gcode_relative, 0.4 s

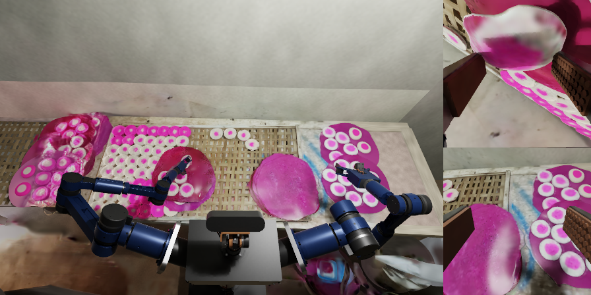R 318 -506 354, 76 3 -65, -2 -100 -7, 75. L 491 251 69, 74 -15 -66, -30 80 -51, 60. Camera -188 32 1352, 51 0 -86, 1 -100 0

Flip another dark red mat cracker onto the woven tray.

T2 G91 G1 X10.3 Y-18.8 Z18.3 A-34.0 B11.6 C25.7 S44.8
